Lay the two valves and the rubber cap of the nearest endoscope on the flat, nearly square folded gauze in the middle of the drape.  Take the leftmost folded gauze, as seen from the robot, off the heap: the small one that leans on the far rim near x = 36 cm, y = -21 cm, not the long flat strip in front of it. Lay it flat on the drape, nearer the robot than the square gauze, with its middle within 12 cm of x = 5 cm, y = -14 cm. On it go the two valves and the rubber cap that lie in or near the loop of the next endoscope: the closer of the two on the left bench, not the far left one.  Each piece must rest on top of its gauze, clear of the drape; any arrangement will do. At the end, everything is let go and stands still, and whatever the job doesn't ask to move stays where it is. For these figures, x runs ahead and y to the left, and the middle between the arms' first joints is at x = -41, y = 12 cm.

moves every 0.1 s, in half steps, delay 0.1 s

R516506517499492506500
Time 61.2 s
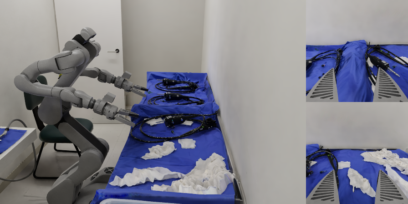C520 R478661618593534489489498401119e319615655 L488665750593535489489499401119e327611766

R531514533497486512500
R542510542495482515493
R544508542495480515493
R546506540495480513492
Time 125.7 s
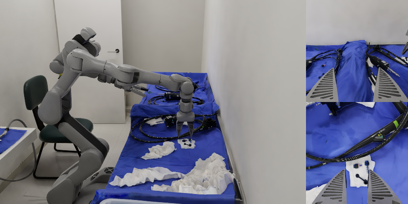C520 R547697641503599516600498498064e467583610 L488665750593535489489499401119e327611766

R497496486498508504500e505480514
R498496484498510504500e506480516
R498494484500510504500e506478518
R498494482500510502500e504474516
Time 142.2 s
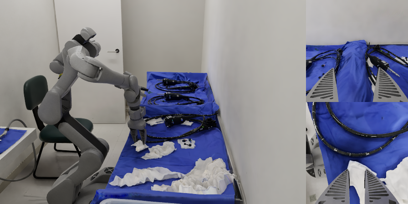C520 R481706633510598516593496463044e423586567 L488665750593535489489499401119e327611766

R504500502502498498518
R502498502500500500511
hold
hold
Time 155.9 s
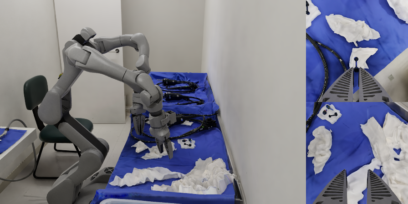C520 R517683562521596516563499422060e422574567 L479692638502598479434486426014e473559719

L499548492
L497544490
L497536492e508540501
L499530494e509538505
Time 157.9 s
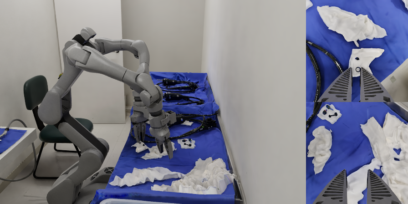C520 R517683562521596516563499422060e422574567 L480703636502598479434486426023e475569717

L505432510
L504416520
L508406523
L509402525
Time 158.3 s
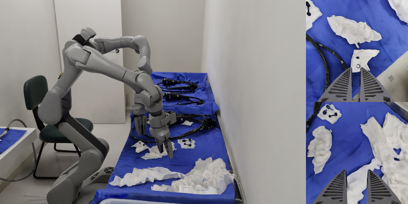C520 R517683562521596516563499422060e422574567 L481690638502598479434485426023e475560722

L509400527
L509400527
L511404525500500498506
L509406525500500498506e503476552
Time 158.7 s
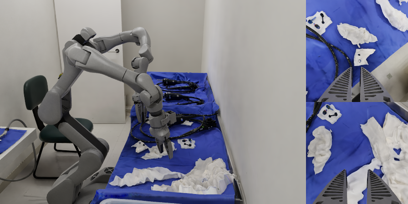C520 R517683562521596516563499422060e422574567 L483671643502598479434485426024e474549729

L506442516e508498537
L499488510
L494502503
L494500503
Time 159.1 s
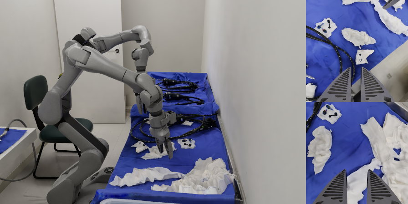C520 R517683562521596516563499422060e422574567 L484661645504598479434486426028e474547735

L494500503
L496500500
hold
hold
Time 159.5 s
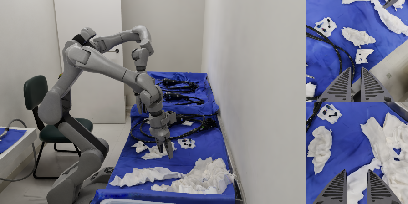C520 R517683562521596516563499422060e422574567 L484661646503598479434486426028e474547735

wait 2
L506502501e500500502
L526504501498496498500e501500506
L559508502493492493500e501498512
L593510507491490489500e502498518
L622508514488488485500e502496522
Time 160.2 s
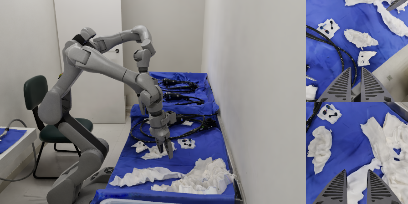C520 R517683562521596516563499422060e422574567 L490663647506597477436486424028e474547737

L645506524488486481500e503496528
L665502538486486477500e501494534
L680498554485486475500e502494538
L690490575487488475500e500494542
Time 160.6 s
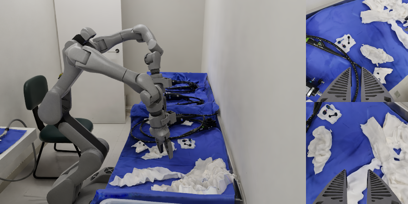C520 R517683562521596516563499422060e422574567 L518666653520594471441488420028e475546742

L693484597489492473500e499496546
L687480620491496473500e497494551
L673478641495498472500e495496555
L657476661499502474500e494496557
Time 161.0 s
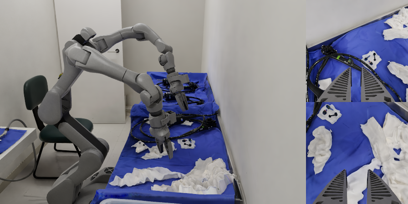C520 R517683562521596516563499422060e422574567 L554666675537587467442494419028e475546751

L630478678504506480500e492498557
L604482693507508485500e490500559
L575490704511508489500e488500560
L545500711514510495500e486502560
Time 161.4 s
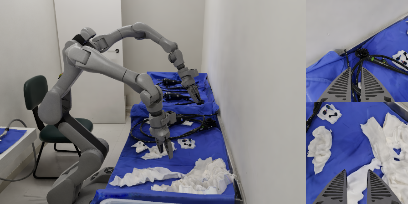C520 R517683562521596516563499422060e422574567 L577665712546583469437505422028e474547762

L515506712516512500500e484504558
L487514714519510506500e482504556
L460518707517508510500e481504554
L439520697518508516500e481506550
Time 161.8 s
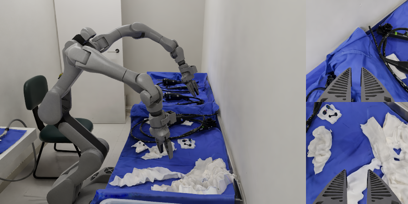C520 R517683562521596516563499422060e422574567 L577670755541588477431513429028e471548772

L426520682516508519500e481508546
L416520667514506521500e482508540
L414518647514504521500e483508536
L420512623512502519500e485506530
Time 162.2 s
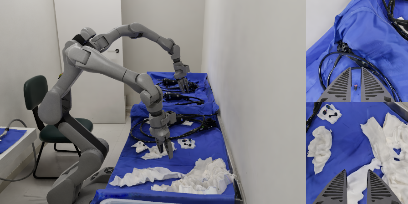C520 R517683562521596516563499422060e422574567 L561675791526596486426511434028e468550781

L427510598508500515500e486504523
L447504570505500512500e490502517
L472498539503502506500e493502511
L490498517e496500504
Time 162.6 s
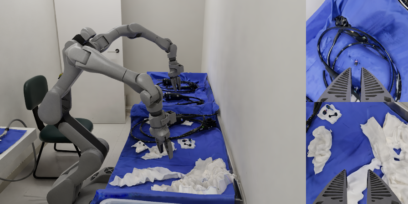C520 R517683562521596516563499422060e422574567 L548678809516598492425507435028e466551785

L496498504
L500496500
L500496500
hold
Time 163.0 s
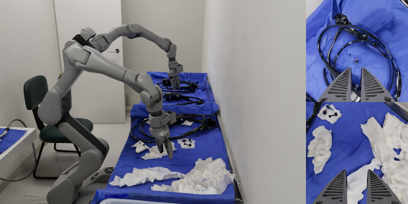C520 R517683562521596516563499422060e422574567 L547677810516598492425507435028e465551786

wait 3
L502520500500504502508
L506542499500508502508
L508556501502508500505
L506558499502508500500e509546511
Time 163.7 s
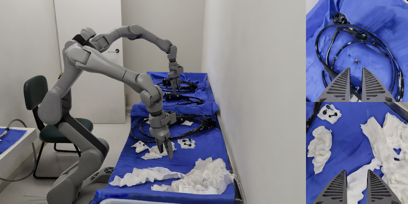C520 R517683562521596516563499422060e422574567 L548682810515598491422506437034e467554785

L508556501e509548511
L497562510
L499560508
L508554499
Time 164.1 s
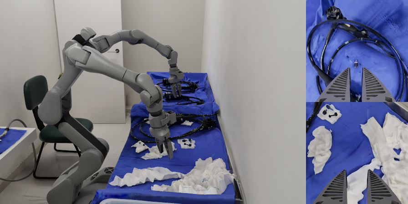C520 R517683562521596516563499422060e422574567 L550692810515598491420507440035e469563786

L508550497
L506546497
L506538499
L506534499
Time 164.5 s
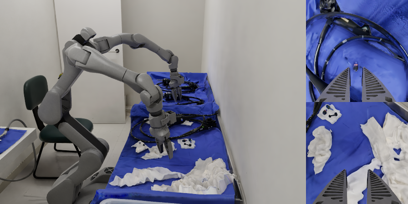C520 R517683562521596516563499422060e422574567 L551701809515599491420507440035e472570783

L508526497
L506522497
L506516497
L506512497
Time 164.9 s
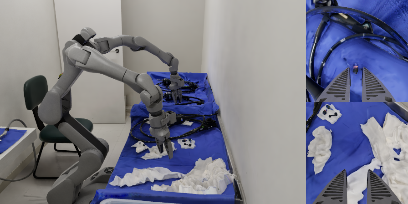C520 R517683562521596516563499422060e422574567 L551706809514599492420507440035e474575781

L506506497
L504502498
L504500498
L504500498
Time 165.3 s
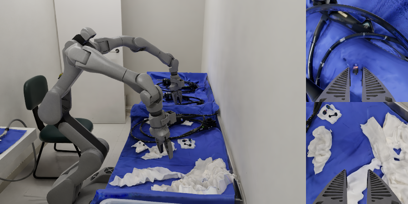C520 R517683562521596516563499422060e422574567 L551707809515599492420507440035e474576781

L506500497498500500495
L506500497498500500495
L502502498500500498492e497500506
L502500498500500500492e497496508
L502500498500500500492
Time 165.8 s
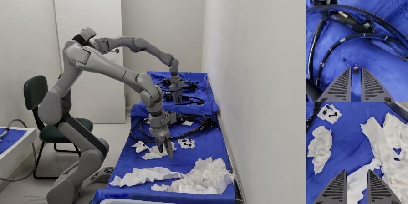C520 R517683562521596516563499422060e422574567 L552707808515598491420507440025e474576781

L493504509500498502492
L497500506500500500492
L504496498500500498493
L504498498500500500494
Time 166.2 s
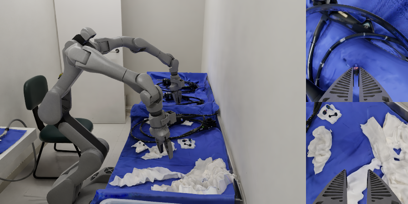C520 R517683562521596516563499422060e422574567 L552707809515599491420506440014e474577781

L504498500500500500495e504500496
L500500502500500500495
L504494500500500500506
L512486499
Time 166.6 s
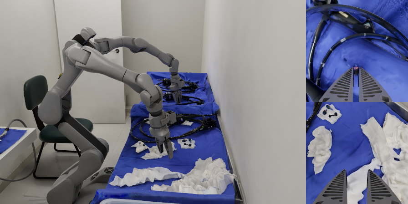C520 R517683562521596516563499422060e422574567 L552707809515599491420507440014e474576781

L506470501
L498462502
L492440497
L491422493
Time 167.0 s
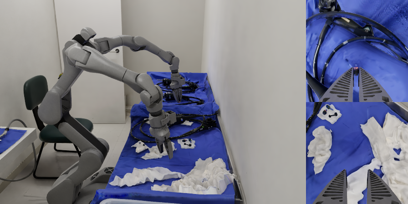C520 R517683562521596516563499422060e422574567 L552701809514599491420506440014e473572782

L494408484
L496402482
L496404480
L496406480
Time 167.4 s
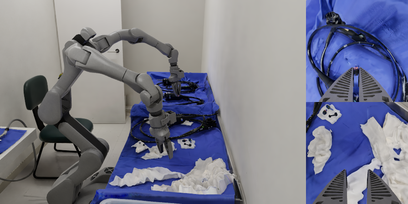C520 R517683562521596516563499422060e422574567 L549685806514599491420506440014e468558787

L497442486
L502476496
L498498504
L496502504e497504508
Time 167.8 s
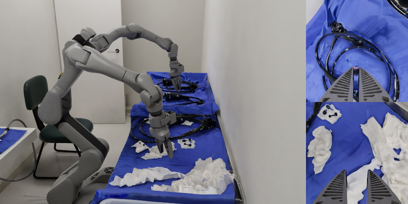C520 R517683562521596516563499422060e422574567 L549676803515598491420507440014e464551788

L496502504e497504508
L492506503
L496502502
hold
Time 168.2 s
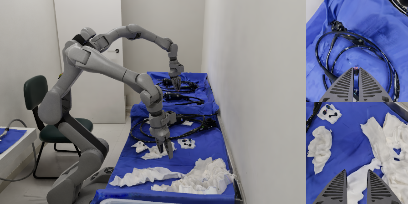C520 R517683562521596516563499422060e422574567 L549676804515598491421507440014e463551789

hold
hold
hold
hold
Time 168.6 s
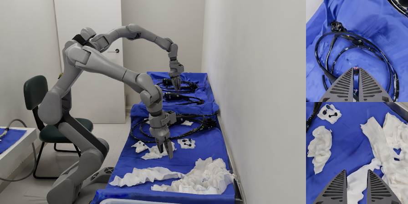C520 R517683562521596516563499422060e422574567 L549676804515598491420507440014e463551789

L507498493500502498500e500500500
L525496469497502494500e505498491
L550492437497504488500e514496479
L576486396494506482500e521492466
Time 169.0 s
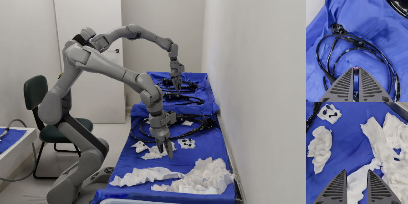C520 R517683562521596516563499422060e422574567 L552675801517598490420508440014e464551787

L590482358492508481500e527492453
L595484328492510479500e532494440
L590488298490510477500e533496430
L577490269486508477500e534498422
